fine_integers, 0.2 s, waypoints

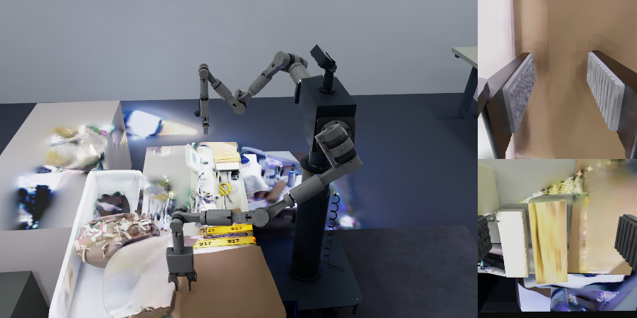R 460 -411 213, 2 -1 -100, 2 -100 1, 81. L 592 475 34, 0 0 -100, -100 5 0, 38. Camera 495 1561 1365, -9 -82 -56, -99 11 0
46037,-41093,21298,31311,286,274,8060,59233,47538,3388,21589,-22810,39,3828

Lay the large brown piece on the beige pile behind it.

46032,-41099,21291,31317,288,264,8060,59243,47526,2980,21583,-22817,-37,4000
